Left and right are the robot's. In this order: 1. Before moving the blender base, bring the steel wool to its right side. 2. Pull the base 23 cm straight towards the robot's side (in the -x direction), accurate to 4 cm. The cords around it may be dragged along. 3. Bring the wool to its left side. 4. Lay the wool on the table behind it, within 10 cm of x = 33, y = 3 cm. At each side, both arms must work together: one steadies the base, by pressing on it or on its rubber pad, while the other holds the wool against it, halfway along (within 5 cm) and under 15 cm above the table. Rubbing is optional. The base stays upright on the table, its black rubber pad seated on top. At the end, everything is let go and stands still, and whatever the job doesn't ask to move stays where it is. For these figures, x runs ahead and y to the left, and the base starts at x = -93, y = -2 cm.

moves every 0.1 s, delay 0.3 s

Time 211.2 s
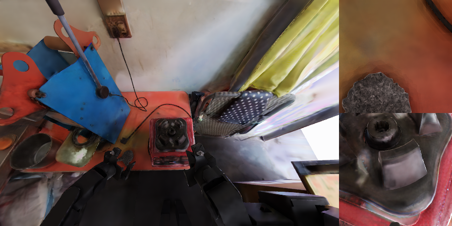C560 R520608267468563570591502540000e603600230 L449652268534576556587497450099e413582174

R503507499 L483506494497499504500
R504507499 L484505495498499504500
R504507499 L485503497498499504500
R504507499 L485504496498499504500
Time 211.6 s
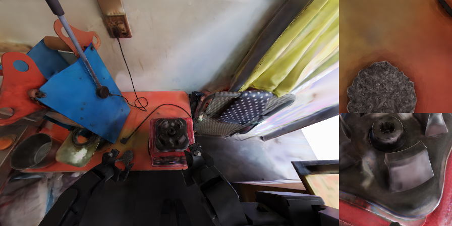C560 R518608268468563570591502540000e602601230 L447653267534576555587497451099e412581173

R504507499 L486503497499499503500
R504505499 L488503497498499503500
R503503499 L493502498
R503502500 L497500500
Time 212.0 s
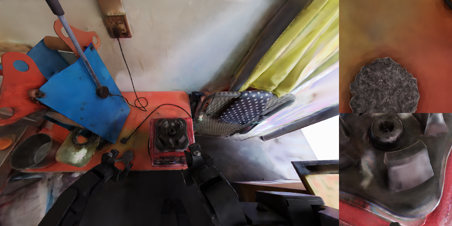C560 R518609268468563570592501540000e602601230 L445653266532577555587498451099e411581173

R502502499
R502501500
R502501500
R502500500
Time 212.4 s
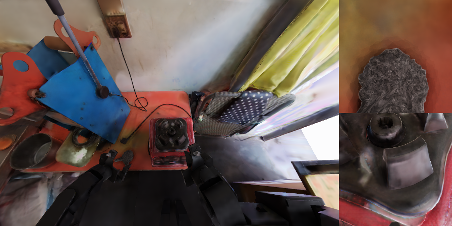C560 R518610267469564570592501540000e602601230 L443654266531578554588499452099e411580173

R502500500
R502501500
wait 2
R501503500 L501504501
R501505501 L502508503
R501510501 L504514508
R501512502 L508516513
R502510502 L508511515
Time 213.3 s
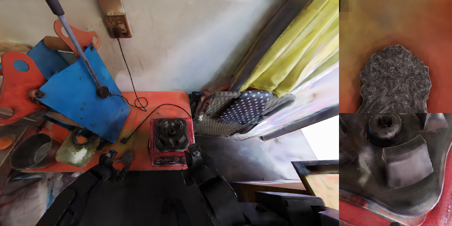C560 R518610267469564570592501540000e602601230 L442655265530579554588499452099e411580174

R503508501 L510507514
R504507501 L511506513
R504508502 L512504515
R505506502500499497500 L510501512
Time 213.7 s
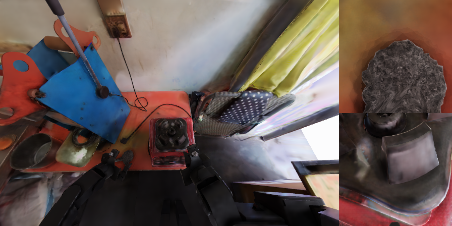C560 R518614267469564570592502539000e602601230 L442660267529580553588500452099e411583177

R506505502500499496500 L508502508
R506504501500499497500 L507503506
R506506501499499497500 L508503506
R507508500499499496500 L508503506501500499500
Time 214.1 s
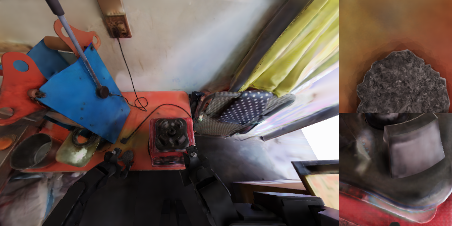C560 R518616267469565569592503539000e602601230 L443662269529580553588500452099e412585179

R507510499499499496500 L507502506
R508512499498499496500 L507503506500501499500
R507512498498499496500 L507503505500500499495
R508511498498499495500 L507503506500500499495
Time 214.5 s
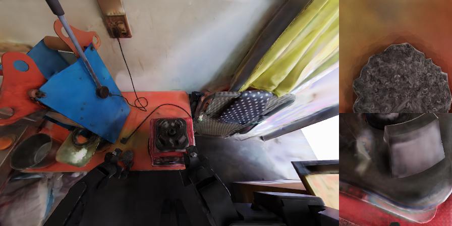C560 R518616267469565569592502539000e602601230 L443664268529580553588500452099e412585179

R508511498498498495500 L507503506501500499494
R508511499499499495500 L506502506501500499494
R508511499499499495500 L506503505500500499494
R508511499499499495500 L506503505500500499494
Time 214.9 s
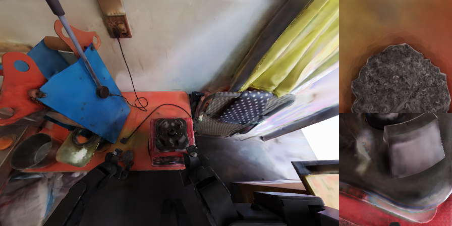C560 R518616267469565569592503539000e602601230 L443664268529580552587500451094e412585179

R508511499499499495500 L506502505500500499494
R508511499499499496500 L506503505500500499494
R508511499499499496500 L506502505500500499494
R508512498499498495500 L506502505500500499494e504505504
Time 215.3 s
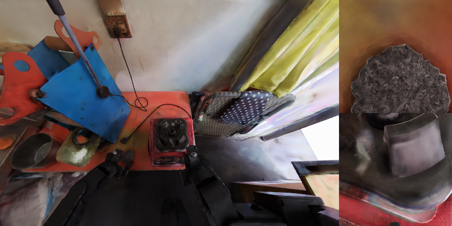C560 R518616267469565569592503539000e602601230 L443664268529580552587500451087e412585179

R508511499499498495500 L508501506501500499494e505506504
R508511499498499495500 L505501504500499499494
R508512499498499495500 L506501504500500499494
R508511499499499495500 L505501504501500499494
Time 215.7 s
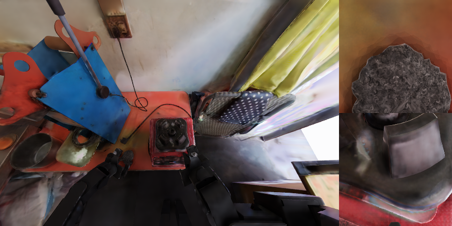C560 R518616267469565569592504538000e602601230 L443664268529580552587500451079e412586179

R508511499499499495500 L505501504501500499494
R508511499499499495500 L505501504500500499494
R508511499499499495500 L505501504500500499494
R508511499499499495500 L506501504500500499494
